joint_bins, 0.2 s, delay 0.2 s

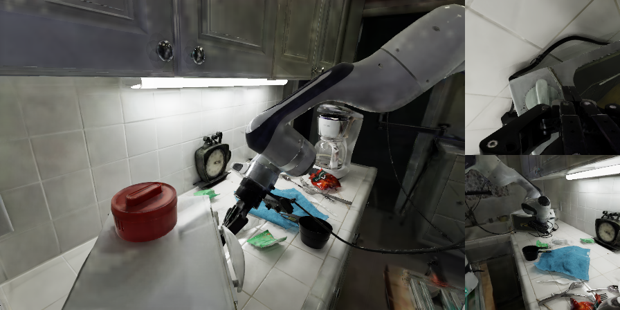R joints 10 11 -11 -127 67 135 -80, 592 114 87, 27 64 -72, -56 71 43, 0. Camera 379 532 489, 39 -86 -34, -90 -43 4

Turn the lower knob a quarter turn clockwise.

126 130 127 132 126 125 129 0
